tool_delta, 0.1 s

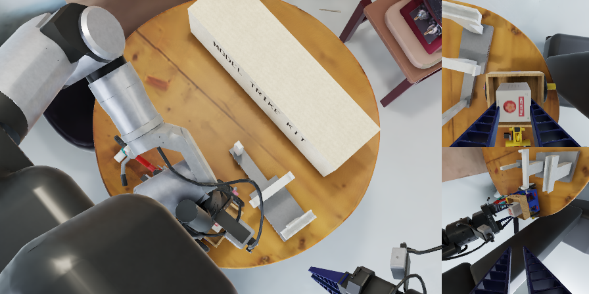R 169 1035 -61, -70 58 43, 31 78 -55, 21. L -11 1165 42, 24 96 -17, -63 1 -78, 41. Camera 1312, 0 99 16, 100 0 0

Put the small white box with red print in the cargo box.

R500500500500500500501 L498500506500500500493
